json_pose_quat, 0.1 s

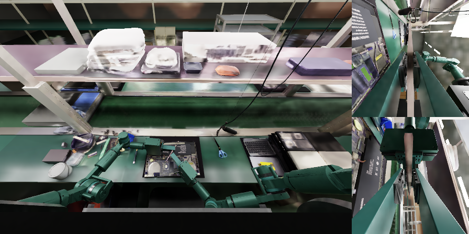R 317 20 147, 77 64 5, -2 -5 100, 15. L 365 22 147, -7 -100 -6, -1 -6 100, 10. Base. Camera 60 1 821, 64 0 -77, 0 -100 0
{"right": {"position": [0.317, 0.020, 0.147], "rotation": [0.297, 0.300, 0.622, 0.660], "gripper": 0.015}, "left": {"position": [0.365, 0.022, 0.147], "rotation": [0.687, 0.726, -0.027, -0.022], "gripper": 0.010}, "base": [0.000, 0.000, 0.000]}

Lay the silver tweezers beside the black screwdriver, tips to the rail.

{"right": {"position": [0.316, 0.018, 0.148], "rotation": [0.296, 0.301, 0.620, 0.661], "gripper": 0.032}, "left": {"position": [0.365, 0.022, 0.148], "gripper": 0.000}}
